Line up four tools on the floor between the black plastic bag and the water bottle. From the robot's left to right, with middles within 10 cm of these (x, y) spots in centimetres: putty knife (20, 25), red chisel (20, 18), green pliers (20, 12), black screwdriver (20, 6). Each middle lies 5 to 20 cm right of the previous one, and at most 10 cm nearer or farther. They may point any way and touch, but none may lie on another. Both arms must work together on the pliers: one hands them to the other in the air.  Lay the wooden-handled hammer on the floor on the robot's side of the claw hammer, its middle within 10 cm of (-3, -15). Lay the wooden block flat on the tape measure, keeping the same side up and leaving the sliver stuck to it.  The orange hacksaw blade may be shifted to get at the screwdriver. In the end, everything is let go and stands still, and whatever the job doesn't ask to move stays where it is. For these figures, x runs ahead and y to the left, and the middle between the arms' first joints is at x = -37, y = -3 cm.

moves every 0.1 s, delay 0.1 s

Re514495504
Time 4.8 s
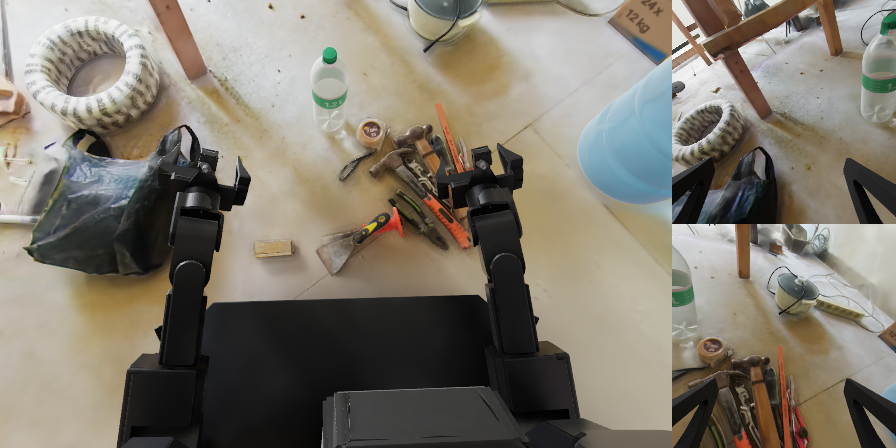C576 R568667327499537593594469513099e591661208 L448665325495535594594533493099e432660205

Re527490508
R499500500500498498500e536486512
R501498502e535485515
R499496504e533484519
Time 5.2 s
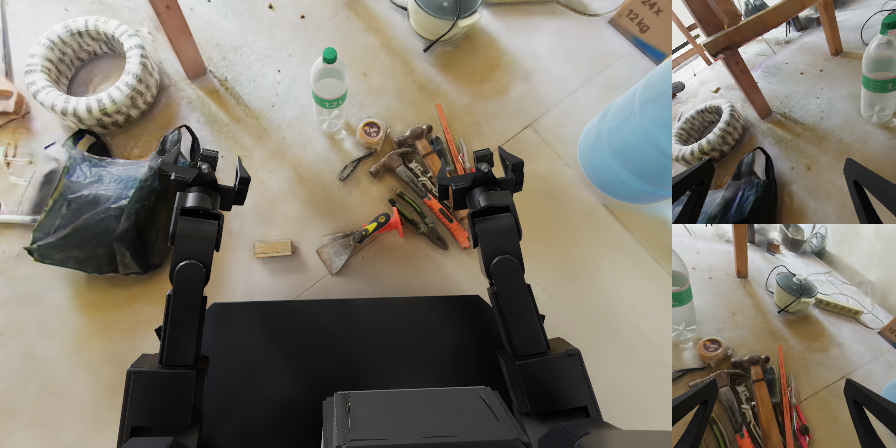C576 R569668326500537593595471511099e599657211 L448665325495535594594533493099e432660205

R499495504e531483521
R498500501e534479522
R500502499e535477523
Re534475526
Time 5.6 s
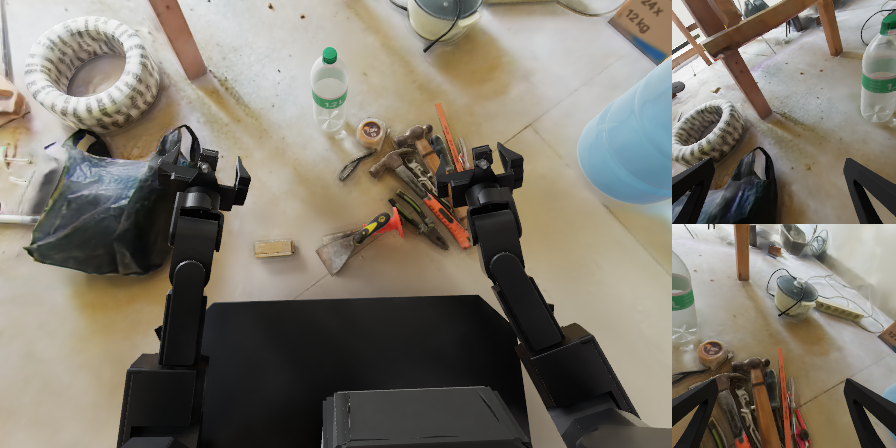C576 R568667327499536593595470512099e609652217 L448665325495535594594533493099e432660205

R502501499e533473528
R503502498e531472529
R503503497e528471530
R504501498e526470532
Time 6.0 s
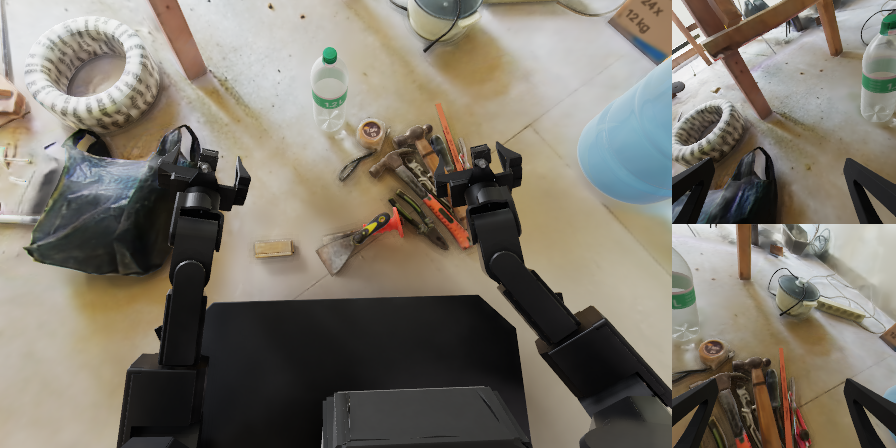C576 R567667327499537593594470513099e618645226 L448665325495535594594533493099e432660205

R504501498e524469534
R504501498e521469535
R505502497e518468535
R505503497e515468536
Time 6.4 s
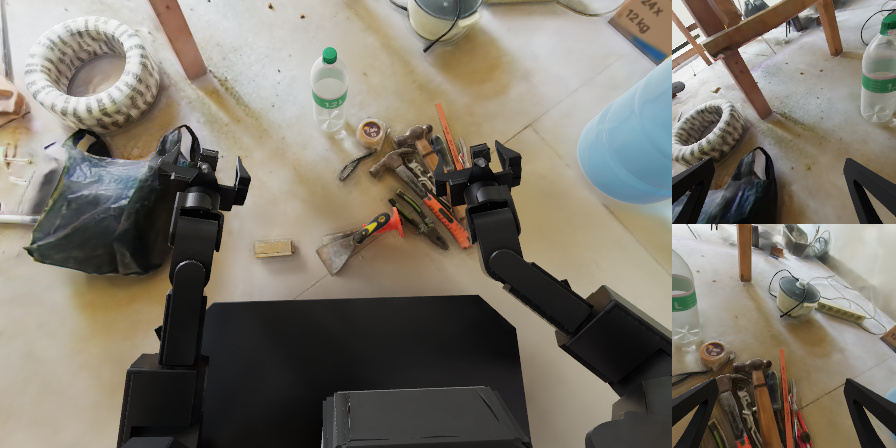C576 R567667328498536593595470513099e624636237 L448665325495535594594533493099e432660205

R507502497e512467537
R507502498e509467537
R508502498e507467537
R508503498e504467538
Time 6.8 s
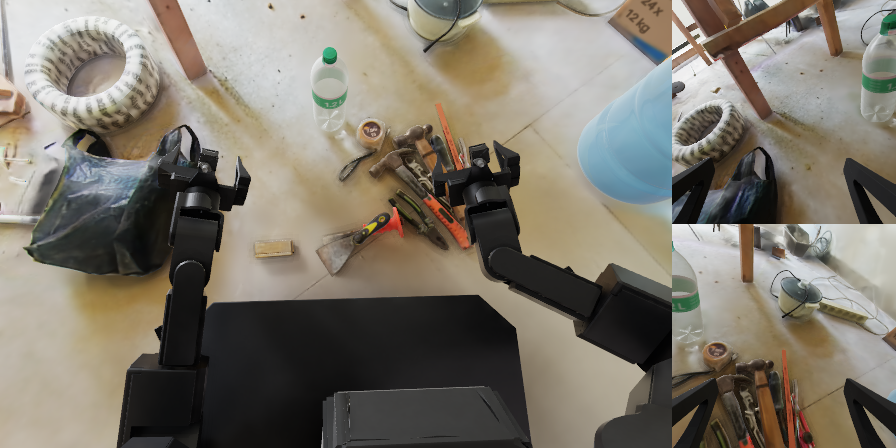C576 R566667327498536593595471514099e627628248 L448665325495535594594533493099e432660205

R508502498499502498500e501466538
R508502498499501497500e500472530
R508501498500501497500
R510503497499503498500
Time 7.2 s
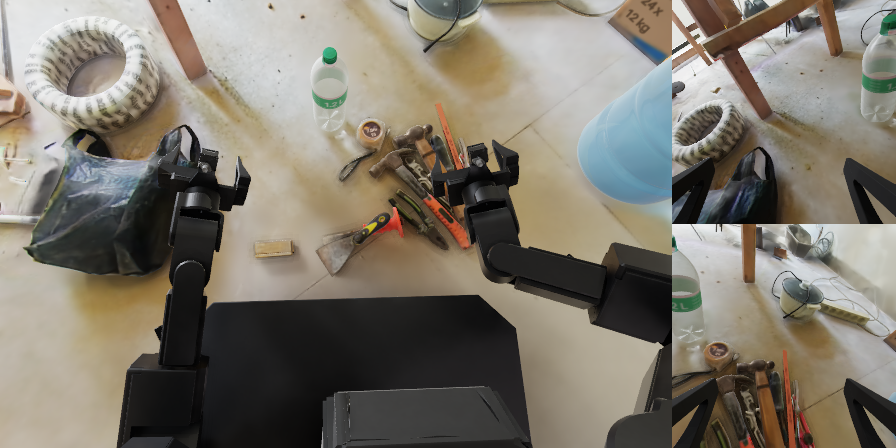C576 R566666327497536593594470515099e627620258 L448665325495535594594533493099e432660205

R507503498
R503500501
R503498501
R503501499
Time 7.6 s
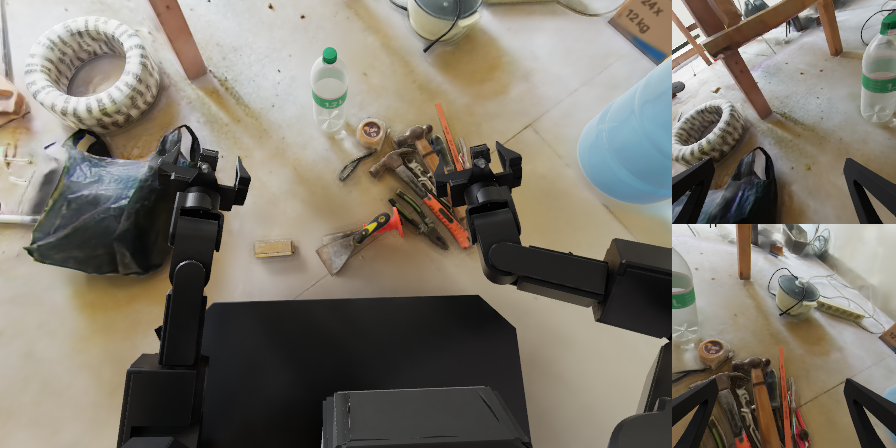C576 R567667327499537593594469513099e627618260 L448665325495535594594533493099e432660205

R502501499
hold
hold
hold
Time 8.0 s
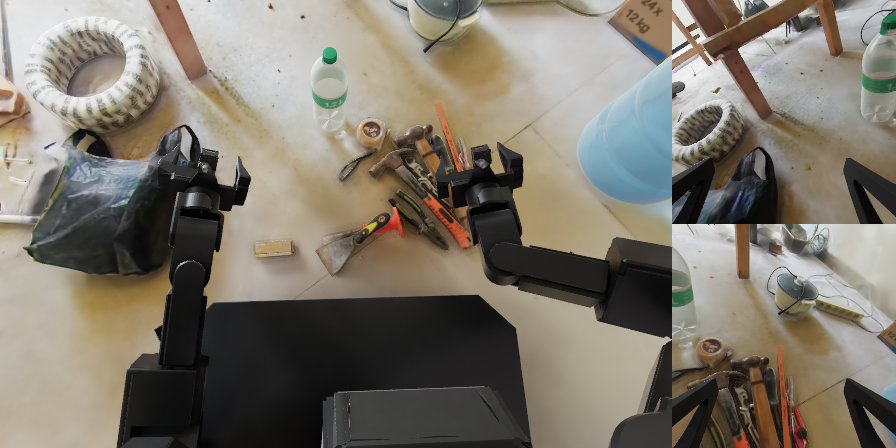C576 R568667327500537593594469513099e627618260 L448665325495535594594533493099e431660205

hold
Le486495504
Le473490508
Le465485512
L500498502e466484515
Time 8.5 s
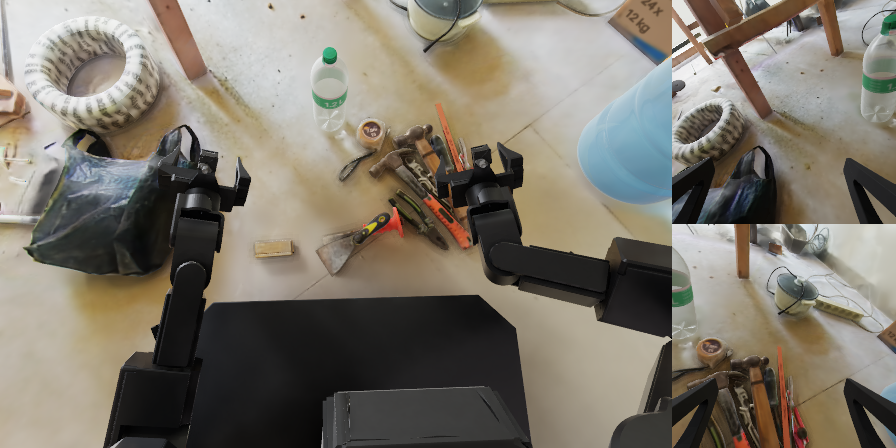C576 R568667327500537593594469513099e627617260 L447665324494534594594533494099e426658206

L502500501e465482518
L500502499e463479519
L498502498e462477521
L498502498e464475524
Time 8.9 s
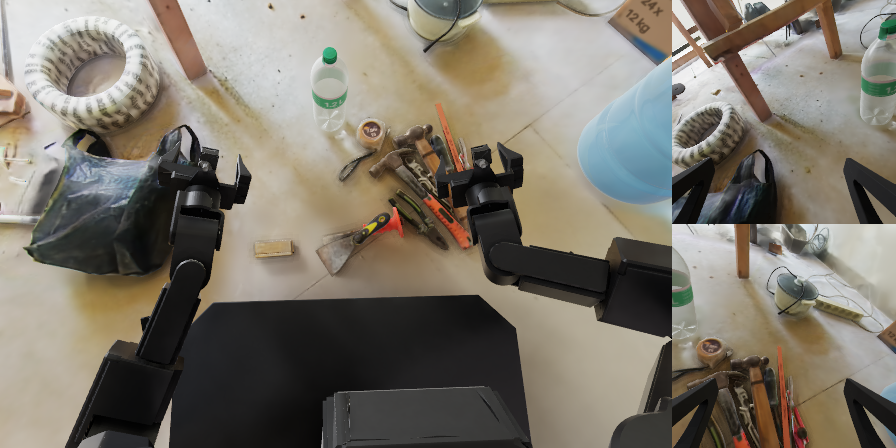C576 R568667327500537593594469513099e627617260 L448664325495533594594533493099e415653212

L498503498e466474526
L497504498e467472527
L496503498e470471529
L496503497e472470530
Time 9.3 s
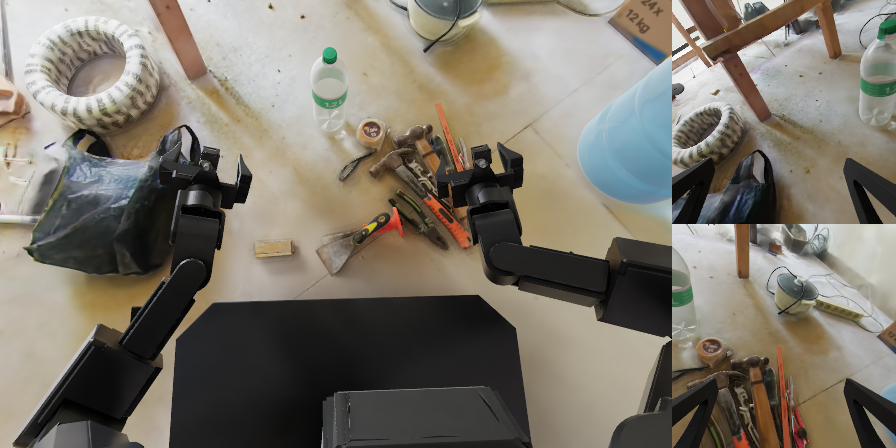C576 R568667327500537593594469513099e627617260 L449664325496534594594533493099e406646219

L495503497e474470532
L496502497e477469534
L495501498e480468535
L495502497e483468535
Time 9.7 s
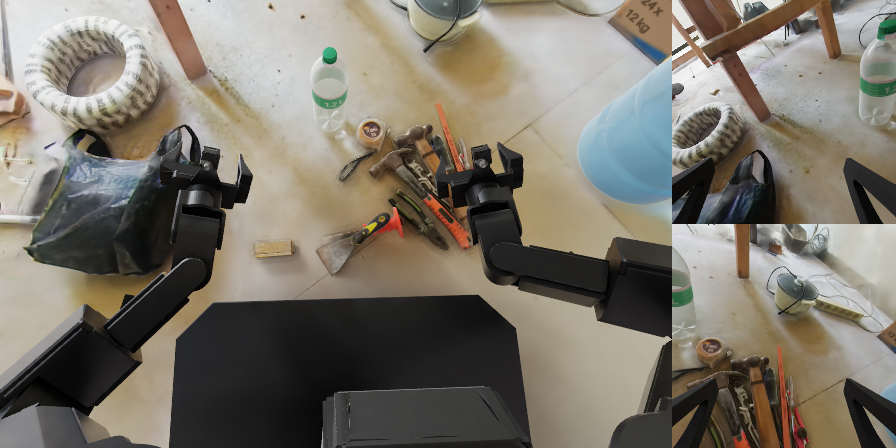C576 R568667327500537593594469513099e627617260 L449665325496534594594533492099e398638229

L494503497
L493503497
L493503497
L495503498
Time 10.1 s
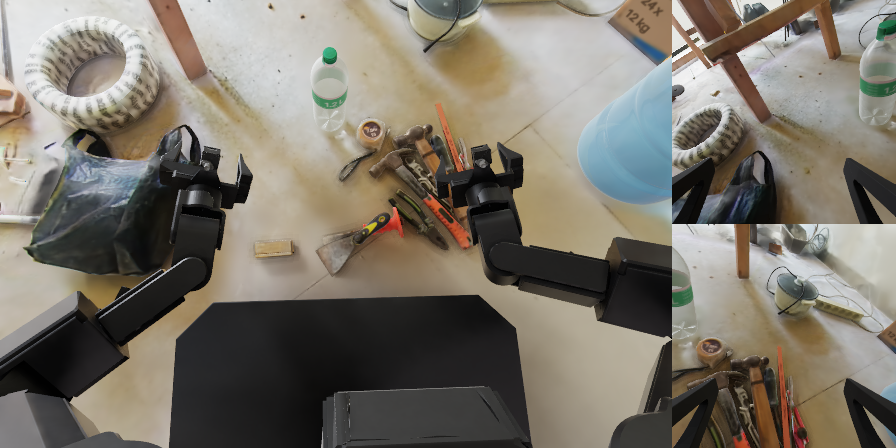C576 R568667327500537593594469513099e627617260 L449665325496534594594533492099e395632235

L496500500
L497499501
hold
hold
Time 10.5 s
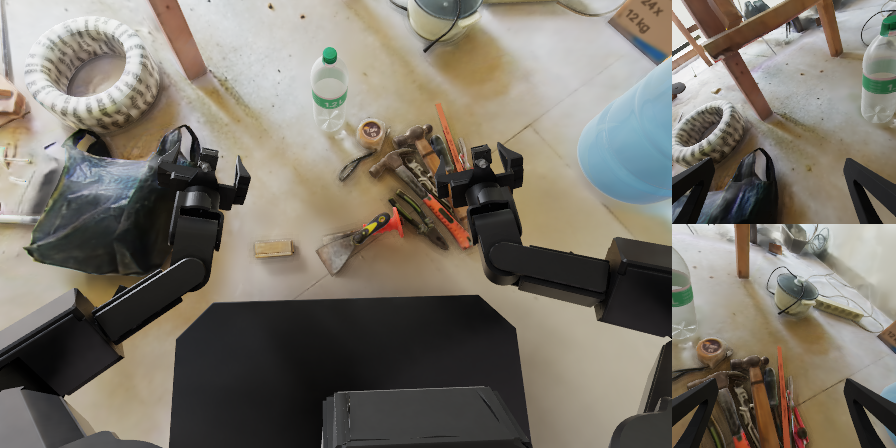C576 R568667327500537593594469513099e627617260 L448665325495534594594534493099e394631236

hold
hold
hold
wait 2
L513507497495503501485
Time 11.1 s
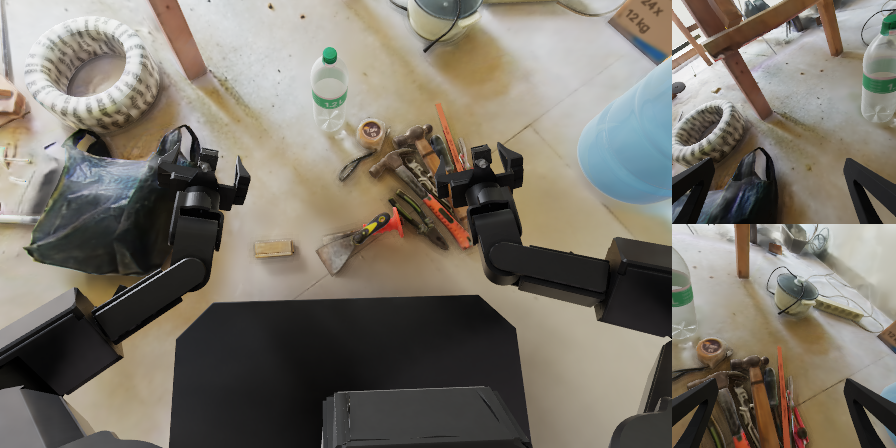C576 R568667327500537593594469513099e627617260 L448665325495534594594534493099e394630237

L526514493490506503485
L531512493491507502494
L536512493491507501487
L540515492490508502486
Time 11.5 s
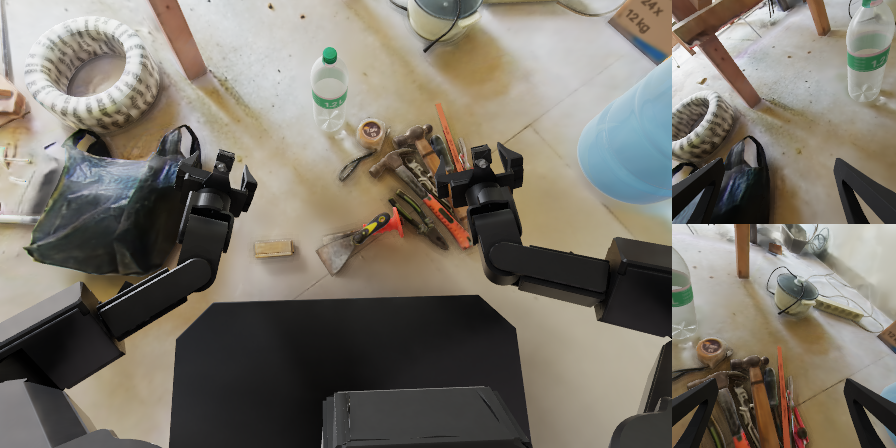C576 R568667327500537593594469513099e627617260 L454671322498547588592536483081e396630240

L538512494492507501493
L536512495492507501496
L537515494490507502500
L534514495491506502500
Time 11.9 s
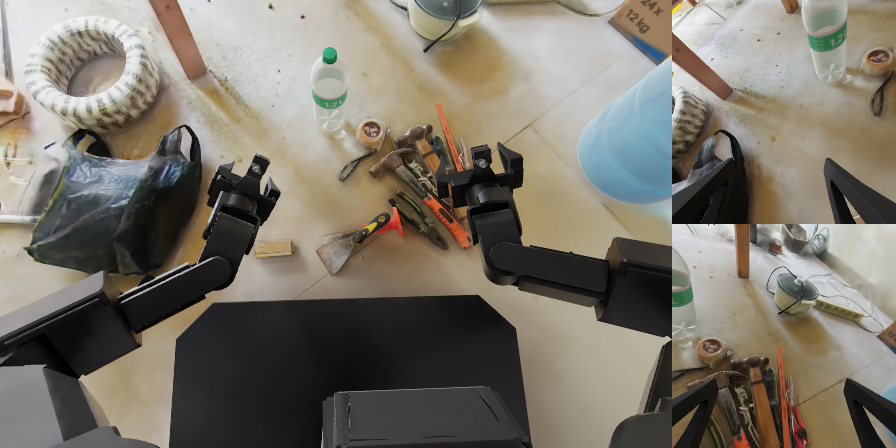C576 R568667327500537593594469513099e627617260 L467676319505560580588535469067e400632246

L534516495491507502500
L533518494489507503500
L531516495490505502500
L533515495491506502500
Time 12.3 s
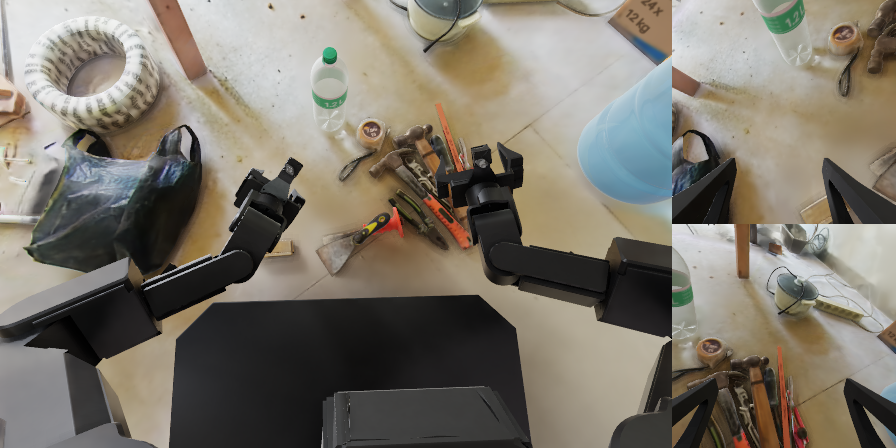C576 R568667327500537593594469513099e627617260 L478682316510571570583532455066e407634252

L535519492488507503500
L532517494490506502500
L533515496491506502500
L533519494489506503500
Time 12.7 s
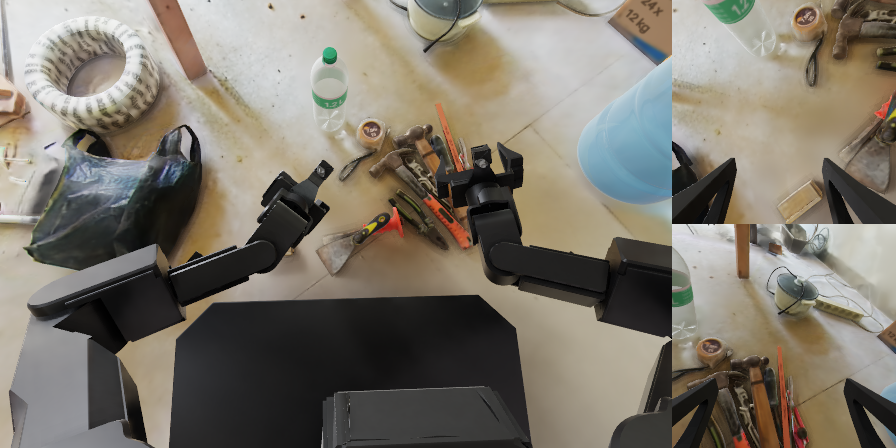C576 R568667327500537593594469513099e627617260 L490688313513581557578527443066e414636258

L532516495491506502500
L533516494490506503500
L532518493488506504500
L532515496491505503500
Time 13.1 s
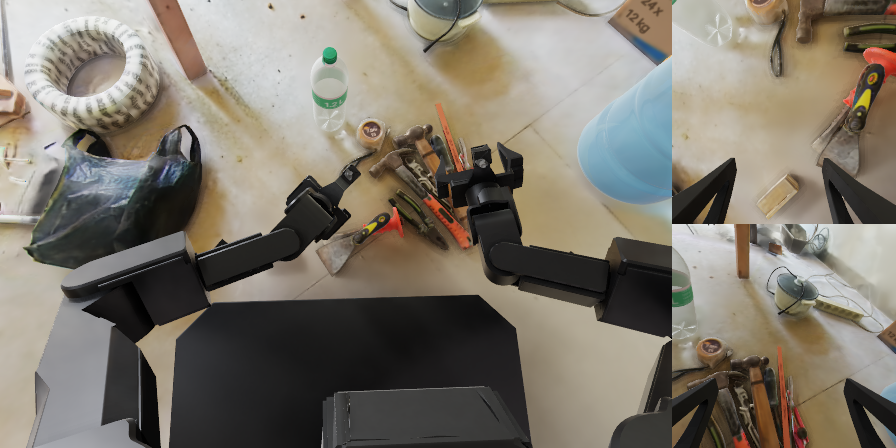C576 R568667327500537593594469513099e627617260 L501695310514590541571520432066e423638264

L533515496491505503500
L533519493488506503500
L532516495491506503500
L530518496491505503500
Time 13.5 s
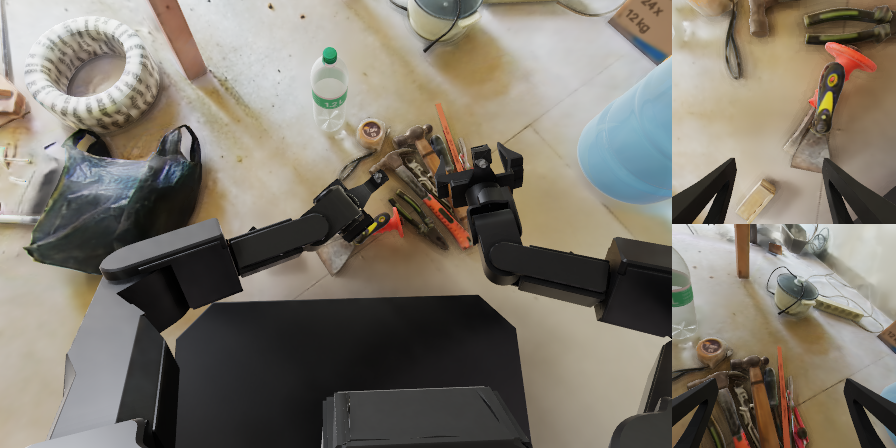C576 R568667327500537593594469513099e627617260 L513701307514595526564511424066e435639269

L529520495490505503500
L526520497492504504500
L520514497494503503500
L513514499496502502500
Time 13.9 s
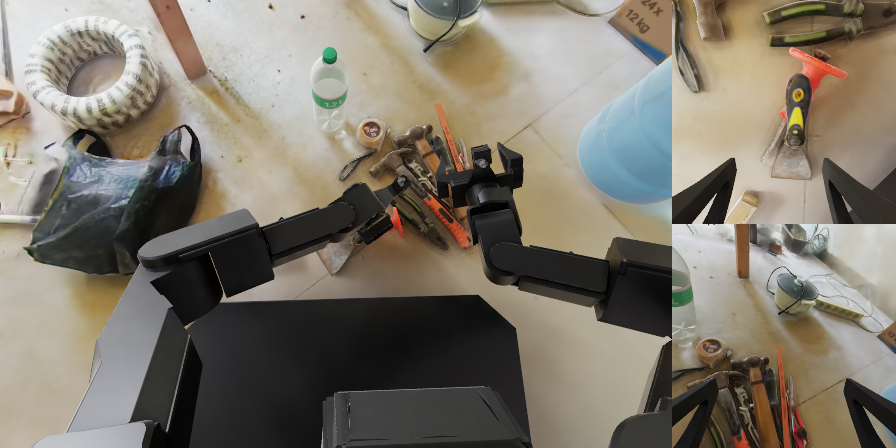C576 R568667327500537593594469513099e627617260 L523707305513598513558503418066e446639273

L509515500
L508514500
L510512498498501501500
L510510496
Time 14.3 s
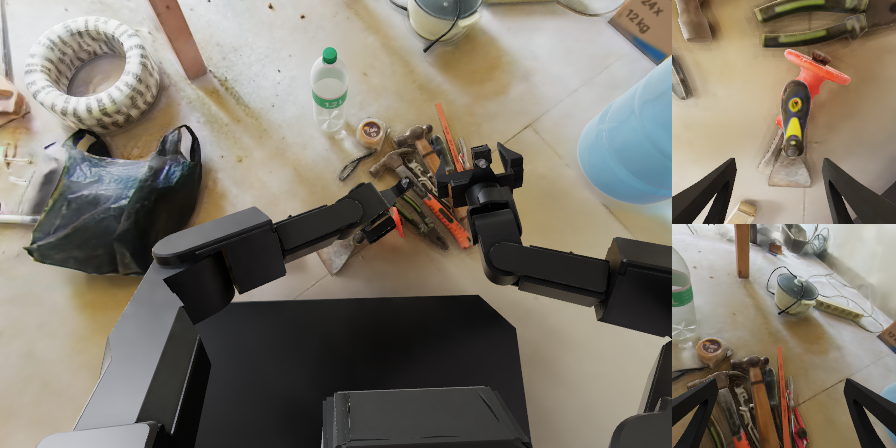C576 R568667327500537593594469513099e627617260 L525712305511599510557502418066e450639274

L510509496
L509509496498501500500
L509509496
L509508497
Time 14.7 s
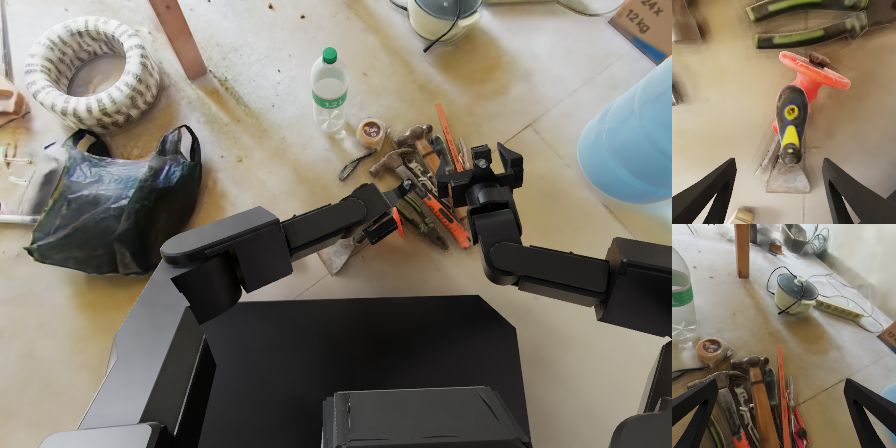C576 R568667327500537593594469513099e627617260 L526715305511599509556501417066e453640274

L508505496
L507503496
L507502496
L507502495
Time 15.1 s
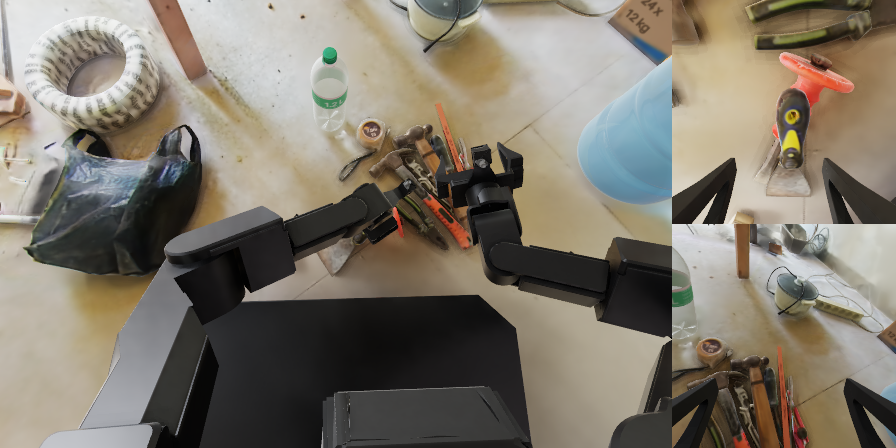C576 R568667327500537593594469513099e627617260 L526716306511599509556501417066e454640274

L507502496
L508502495
L506502496
L503502496
L500502498
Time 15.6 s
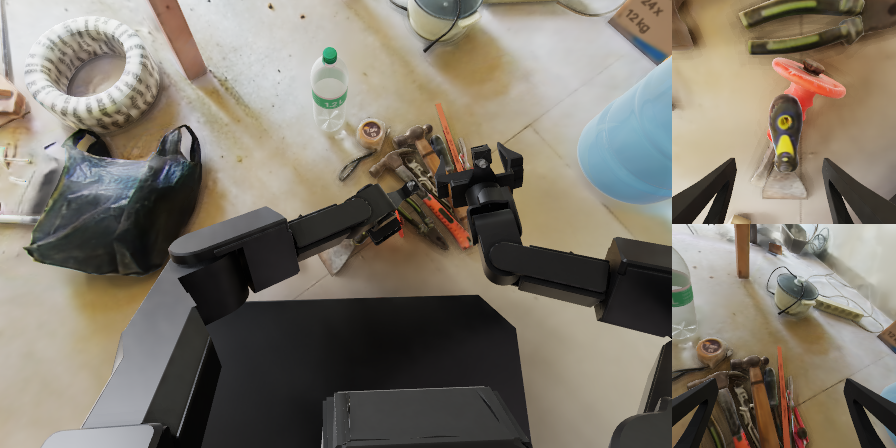C576 R568667327500537593594469513099e627617260 L528716305511599508556501417066e455640274

hold
hold
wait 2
L501507498499501500500
L503514496
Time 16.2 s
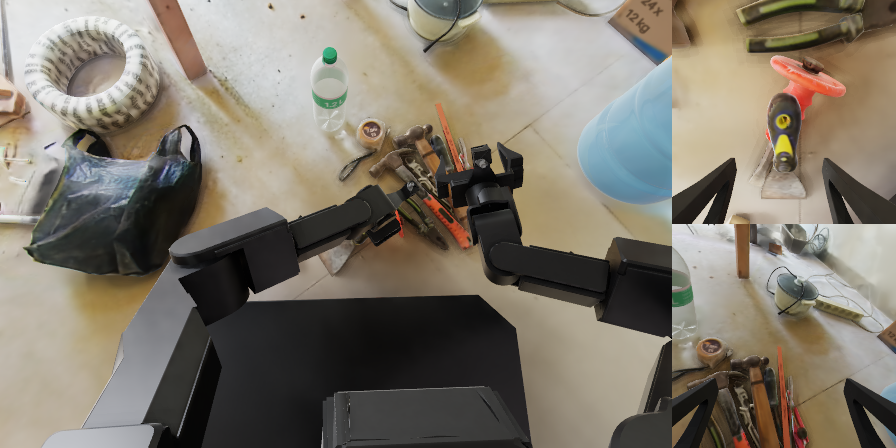C576 R568667327500537593594469513099e627617260 L529717305511599508555500417066e456640274

L501518496
L500517498
L499513501
L498507502
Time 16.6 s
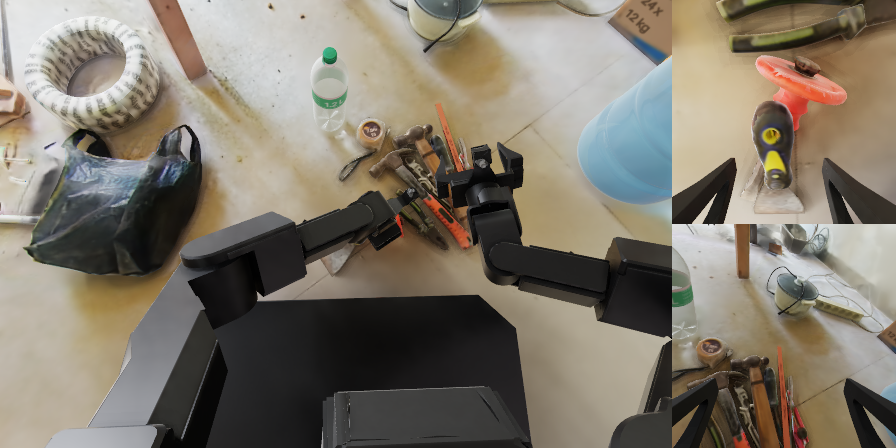C576 R568667327500537593594469513099e627617260 L530723303512599507555499416066e459641273

L499505500
L501506500
L501508500
L501508500
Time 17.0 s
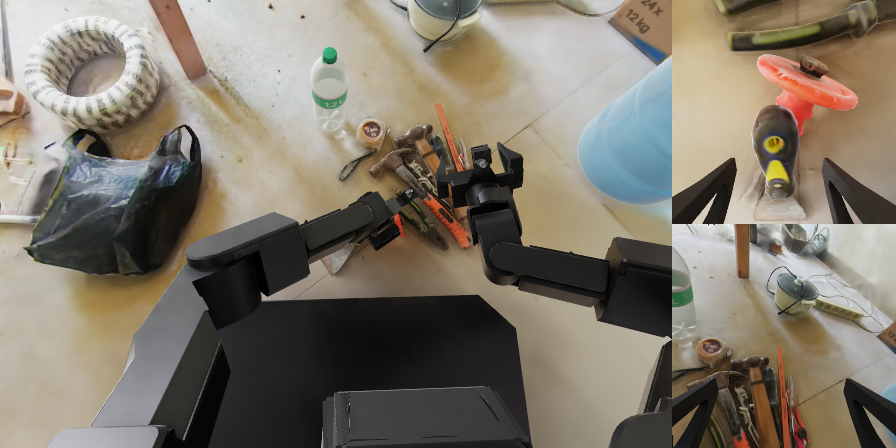C576 R568667327500537593594469513099e627617260 L530725304512599507555499416066e460641273

L499508501
L499505501
L499502501
hold
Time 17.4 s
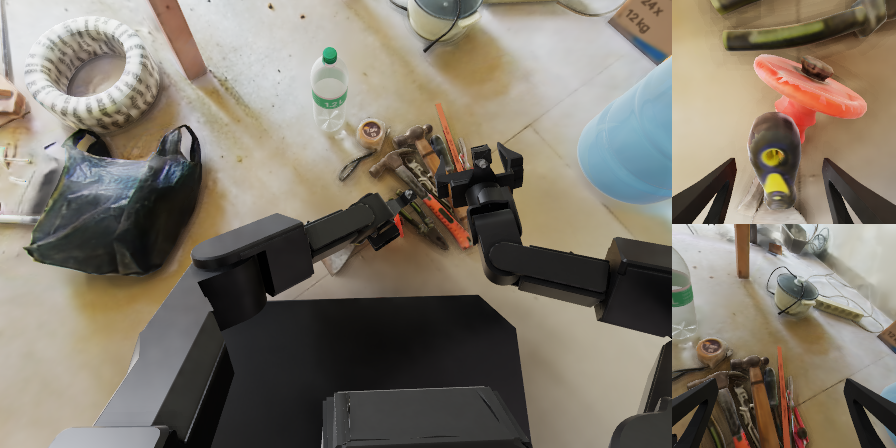C576 R568667327500537593594469513099e627617260 L530728304511599507555499417066e462642272

hold
hold
L501500500501501500460
L501500500501501500460
L500500500500501500460
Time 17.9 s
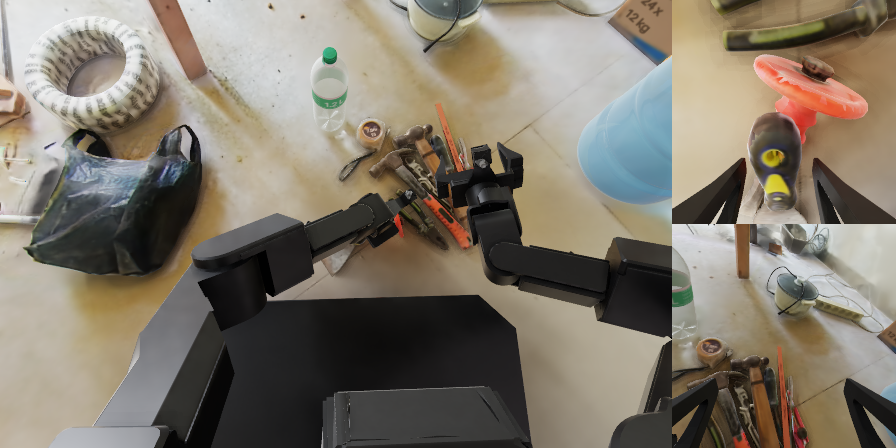C576 R568667327500537593594469513099e627617260 L530728304511599507555500416041e462642272

L500500500500500500469
L500500500500500500469
L500500500500500500469
L500495503
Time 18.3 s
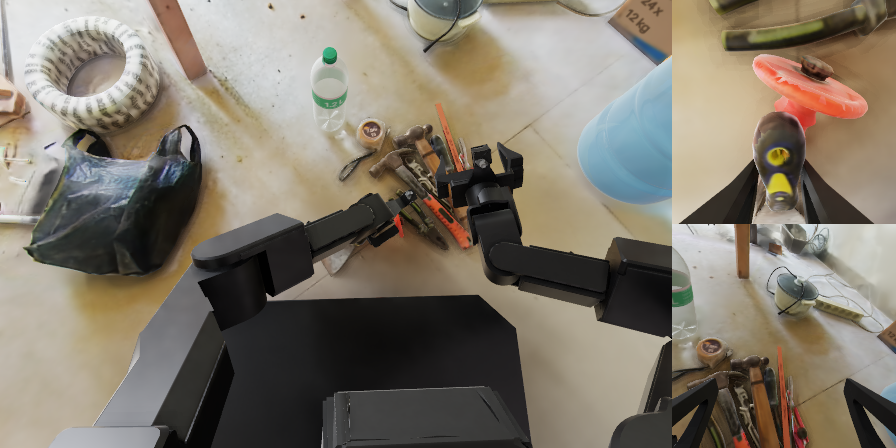C576 R568667327500537593594469513099e627617260 L530728304511599507554500416031e462642272

L500490505
L501480507
L501472507
L500465510
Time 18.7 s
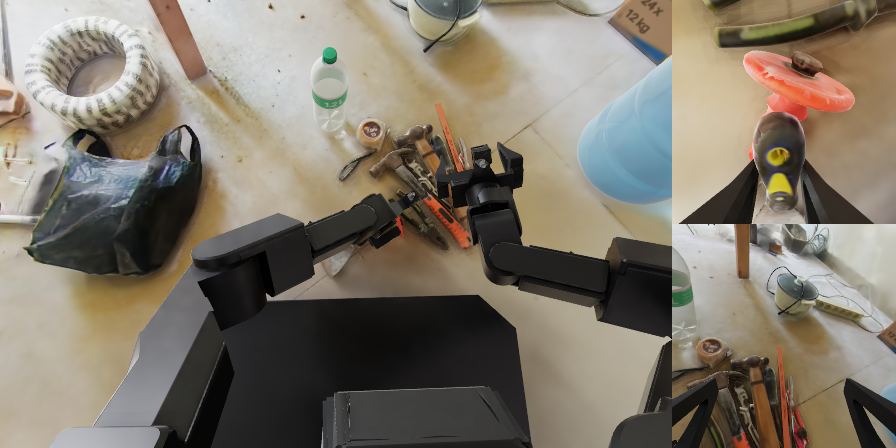C576 R568667327500537593594469513099e627617260 L531725302509599505553499415031e462641273

L495465511
L496477509
L498487508
L496494506
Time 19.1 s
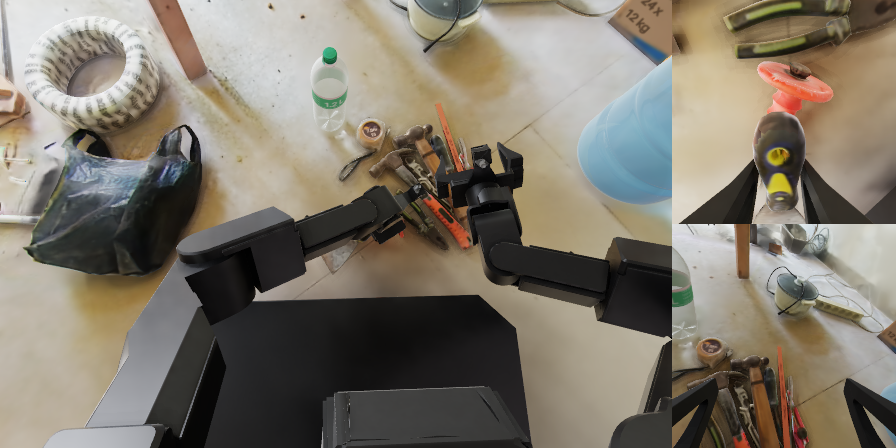C576 R568667327500537593594469513099e627617260 L531716303510599506553500415031e458640274

L495495507
L495495507
L495495507
L495496507
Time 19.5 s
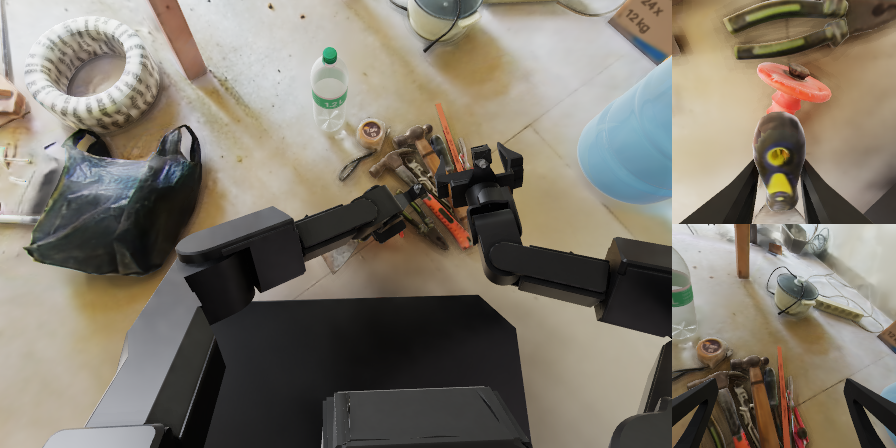C576 R568667327500537593594469513099e627617260 L531715304511599506553500415031e457640274

L497498504
hold
hold
hold
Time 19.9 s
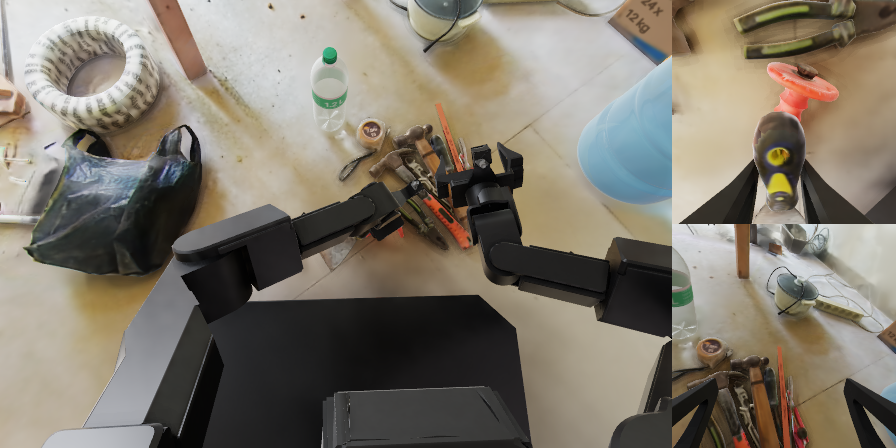C576 R568667327500537593594469513099e627617260 L530715305511599507554500416031e456639275

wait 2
L487496504501508501490
L474492507502516503490
L463490513503518505490
L464492511503519505490
L469494507502520504490
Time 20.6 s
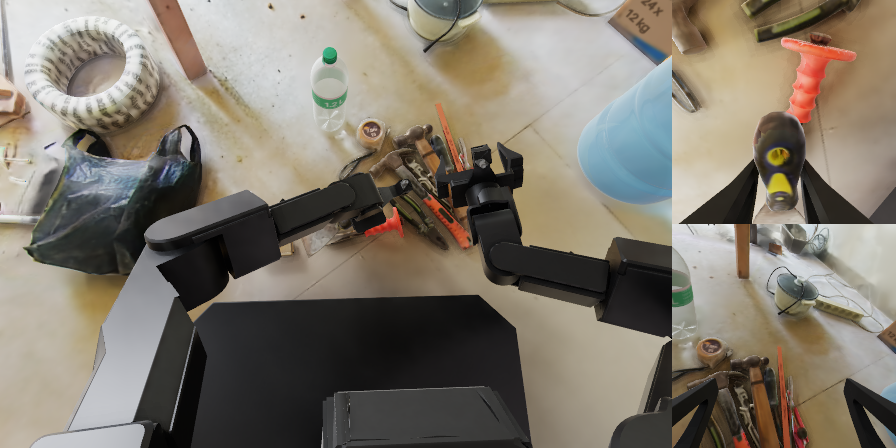C576 R568667327500537593594469513099e627617260 L520711308509599507535503406031e448633279

L470495506502520504490
L467497508503519504490
L465498510504520505490
L465500509503519505490
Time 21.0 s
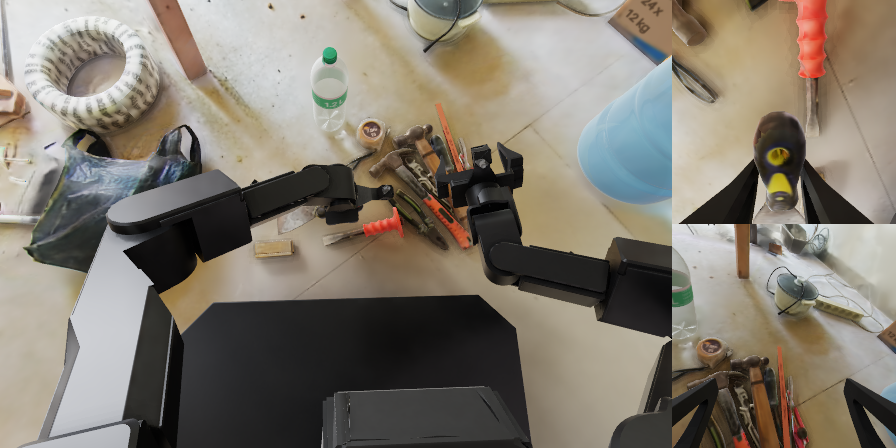C576 R568667327500537593594469513099e627617260 L508708311507600507506506400031e439625283

L467501509503519505490
L466502508503519505490
L464503508502519505490
L463503509502519506490
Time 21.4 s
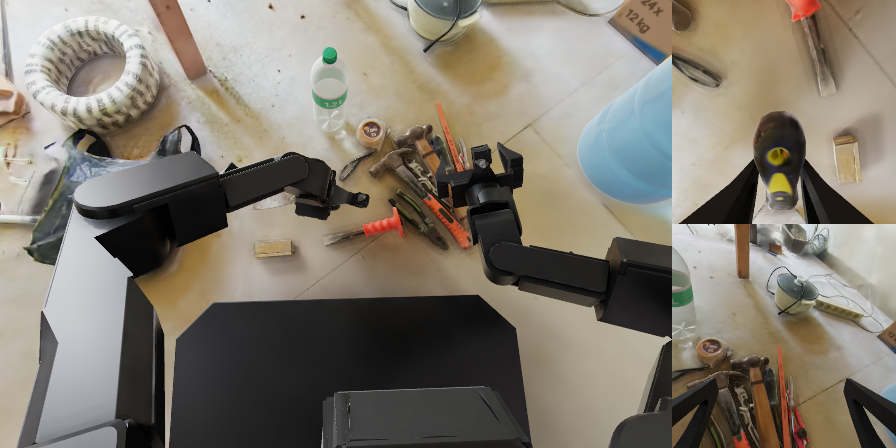C576 R568667327500537593594469513099e627617260 L495708314506599509477510403031e434617286

L463503510502518506490
L464503510502518505490
L462503510503518506490
L462502509503518506490
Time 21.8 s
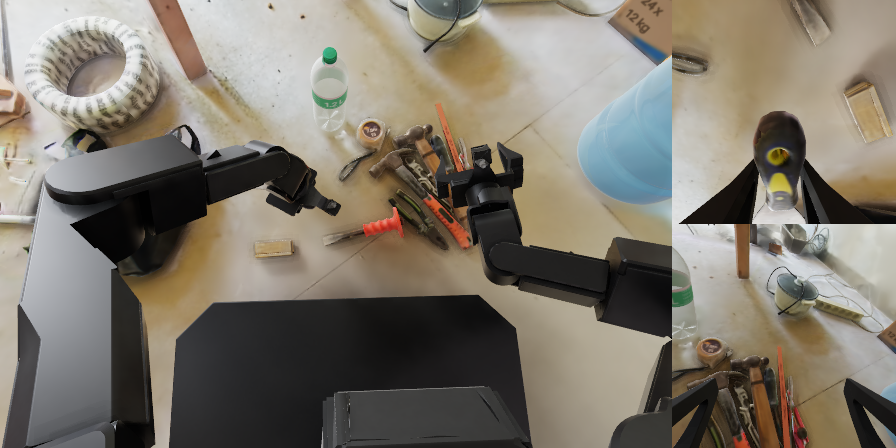C576 R568667327500537593594469513099e627617260 L483708318503599511450511414031e430610289

L464502507502519505490
L465502505501519505490
L464502506501518506490
L464503506502519506490
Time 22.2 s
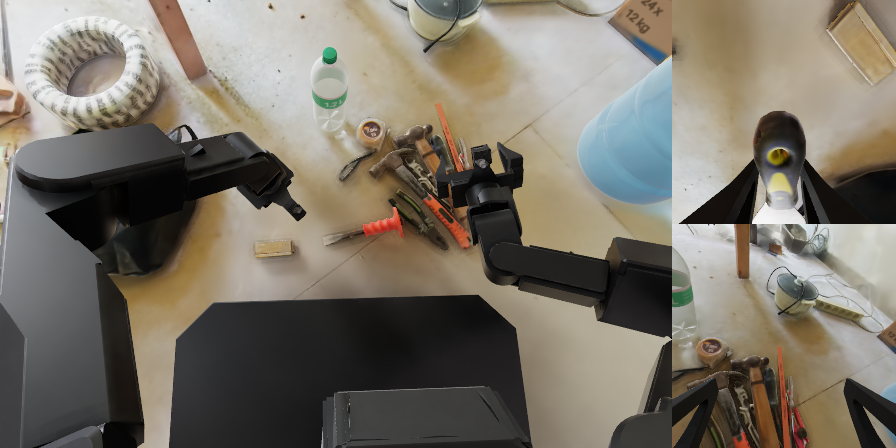C576 R568667327500537593594469513099e627617260 L469708321501599514428510432031e427603290

L465504506502519505490
L463510505501519505490
L462515506502519506490e490506494
L462521506502517507490e491515491
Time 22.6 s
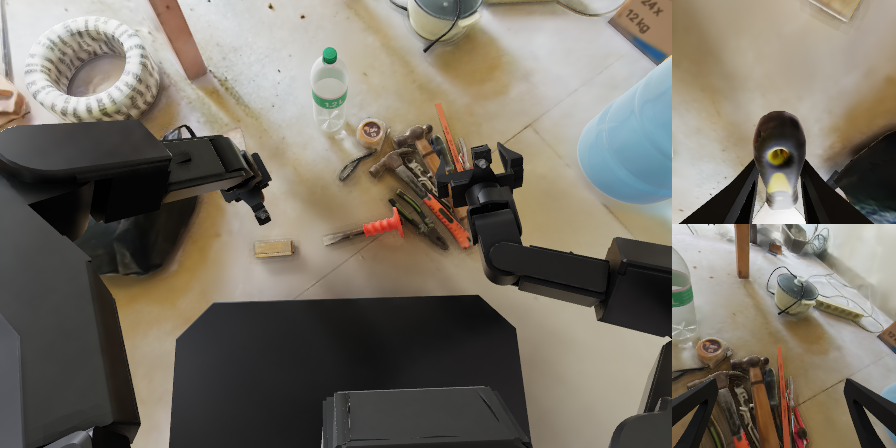C576 R568667327500537593594469513099e627617260 L458710325501599517410508458031e425599291

L463527505501512504490
L471523502500509504490
L470524503500509506490
L471528507502513505490e500525490
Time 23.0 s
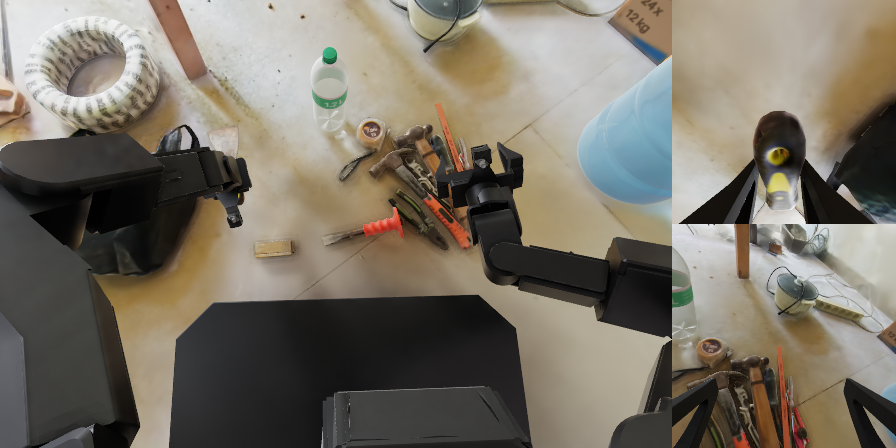C576 R568667327500537593594469513099e627617260 L447717327502598519403507476031e423603288

L471529504501511506490e499528488
L481529499500505502490
L482523504501506503490
L483520507502505504490
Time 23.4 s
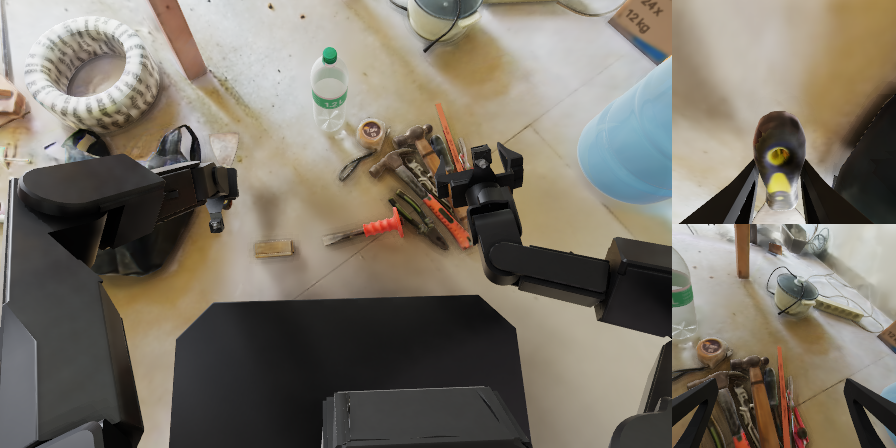C576 R568667327500537593594469513099e627617260 L439727327502598519400504491031e423612285

L491518505501505504490e508522492
L494518499500504504490e506521491
L500513498
L502509500
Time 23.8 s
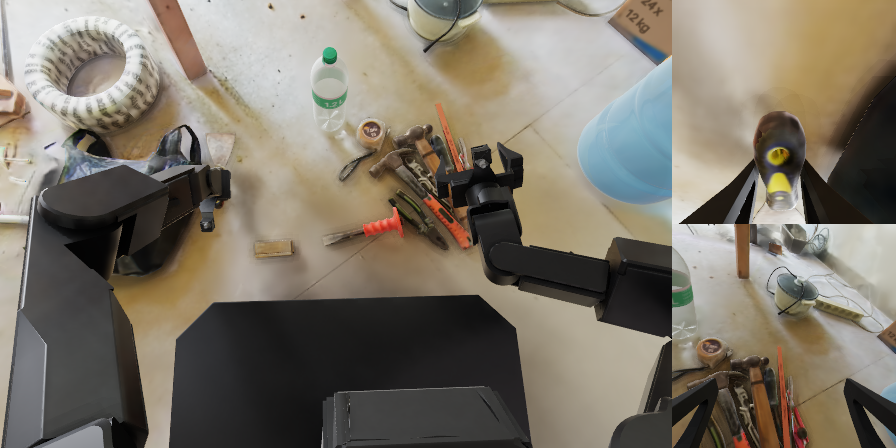C576 R568667327500537593594469513099e627617260 L434732329500598521400500497031e425617282

L505509503
L506511502
L504513498
L503511497e506512495
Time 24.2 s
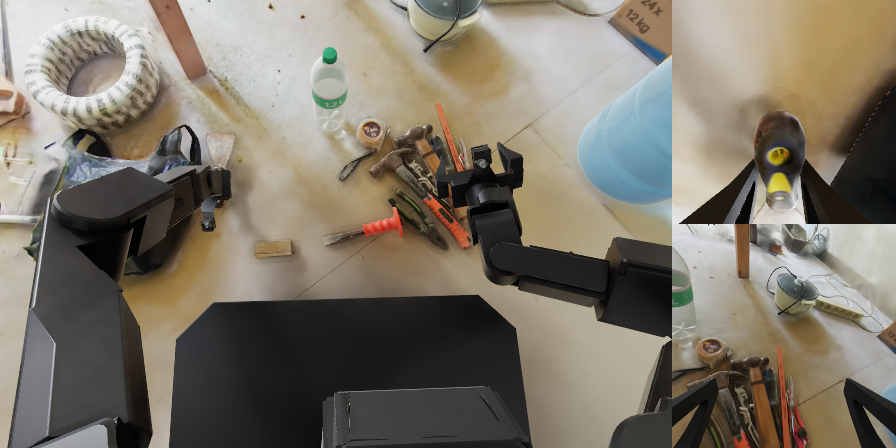C576 R568667327500537593594469513099e627617260 L434734330500598522400500497031e427620282

L502509499e505511495
L504508499
L504507499499501500535
L505505499499501500535
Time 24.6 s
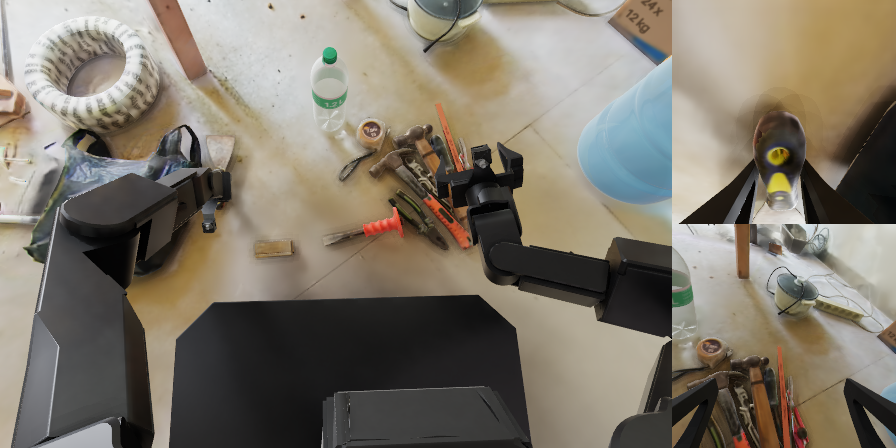C576 R568667327500537593594469513099e627617260 L434736330500598521400501496033e428622281

L503504499500501501530
L505505497500501501510
L505505497
L505504497
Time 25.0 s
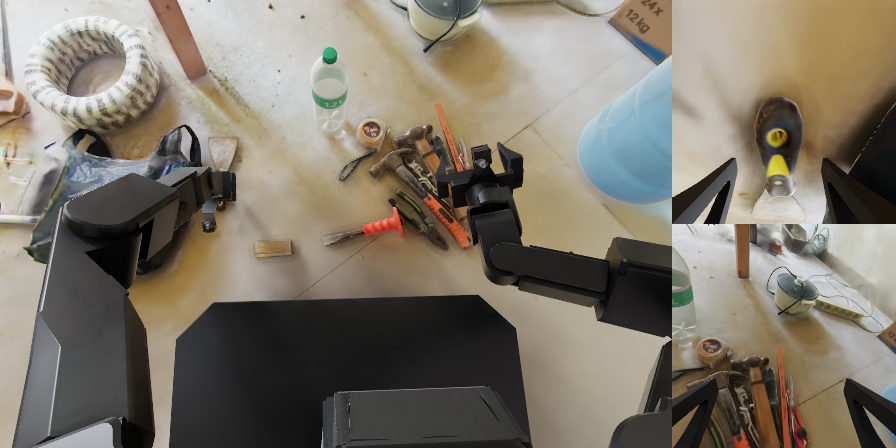C576 R568667327500537593594469513099e627617260 L434737330500598521400501497065e429623281

L503503498
hold
hold
hold
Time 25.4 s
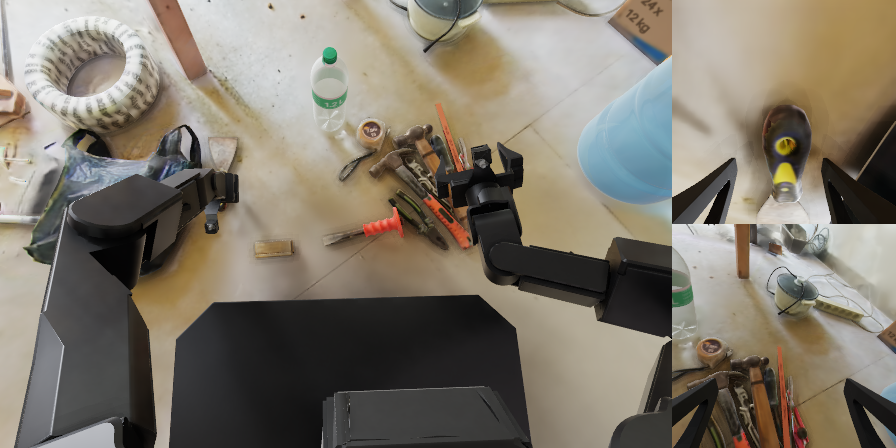C576 R568667327500537593594469513099e627617260 L435737329500598521400501497065e429623281

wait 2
L500492501
L500483502
L506467498500503498500
L504455497501504498500
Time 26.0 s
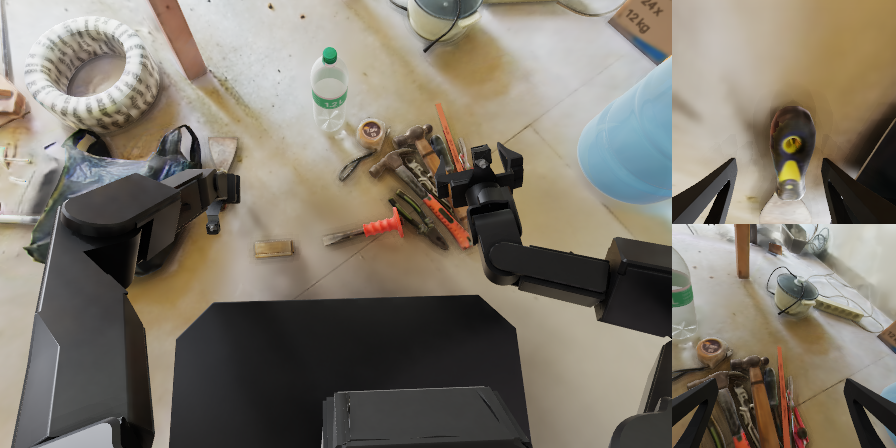C576 R568667327500537593594469513099e627617260 L436735329499598520400499497065e427621281

L516461492501509497500
L530475486501514496500
L534484485499514495500
L532486485499514496500
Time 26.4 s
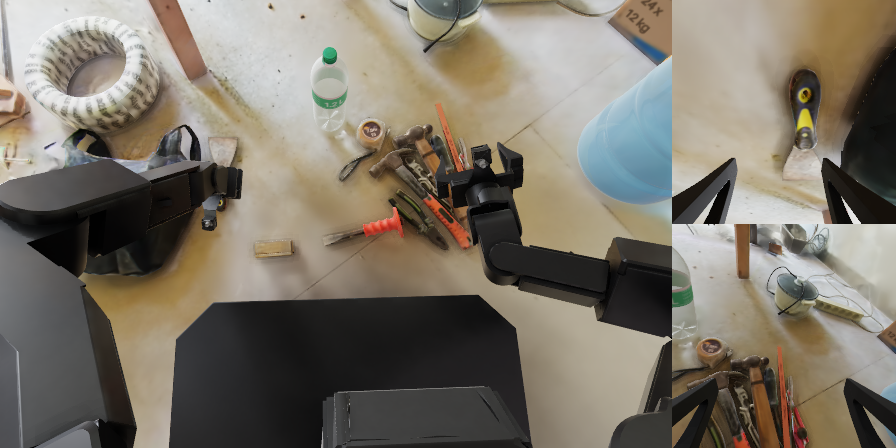C576 R568667327500537593594469513099e627617260 L443722327504597523401502510065e418610282

L525483491502514498500e492492499
L519486493501510498500e491494497
L524489490500509496500
L527490490501513497500
